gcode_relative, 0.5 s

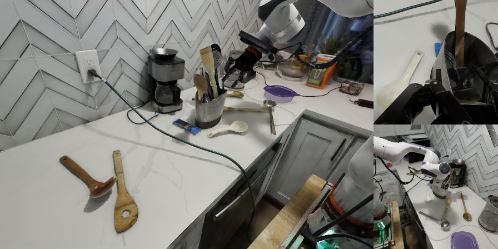R 528 -6 203, 10 70 -71, 96 11 25, 44. Camera 59 598 465, 65 -54 -54, -61 -79 5

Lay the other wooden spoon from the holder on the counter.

G91 G1 X14.0 Y62.7 Z3.7 A5.1 B1.2 C10.2 S44.1
